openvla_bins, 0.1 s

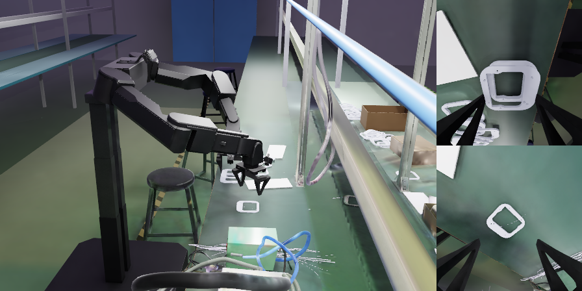R 122 160 1675, 0 94 34, 63 26 -73, 99. L 59 110 1954, -1 94 35, -99 -5 9, 85. Camera 809, 0 -94 -34

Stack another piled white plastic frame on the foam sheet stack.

128 128 128 128 128 128 255 128 128 128 128 128 128 201
